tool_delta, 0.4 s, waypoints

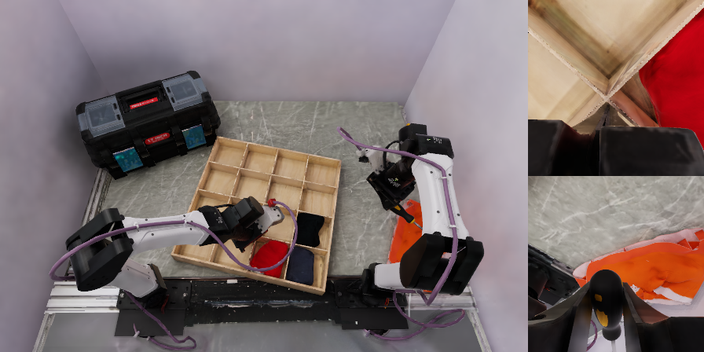R 354 785 394, -12 99 11, 74 1 67, 27. L -28 917 331, 44 86 26, 50 0 -87, 0. Camera 956, 1 86 52, 100 -1 0

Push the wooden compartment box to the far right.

R500500500500500500473 L530476518503500494500
